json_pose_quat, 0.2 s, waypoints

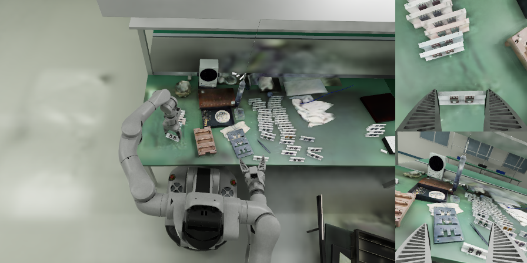R 365 -262 179, 93 -1 -37, 11 -95 30, 119. L 544 219 52, 0 0 -100, -34 -94 0, 94. Camera -188 24 1378, 51 2 -86, 8 -100 2
{"right": {"position": [0.365, -0.262, 0.179], "rotation": [0.093, 0.817, 0.129, 0.554], "gripper": 0.119}, "left": {"position": [0.544, 0.219, 0.052], "rotation": [0.002, -0.985, 0.173, 0.002], "gripper": 0.094}}

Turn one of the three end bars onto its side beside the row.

{"left": {"position": [0.544, 0.211, 0.041], "rotation": [0.003, -0.984, 0.175, 0.010], "gripper": 0.091}}
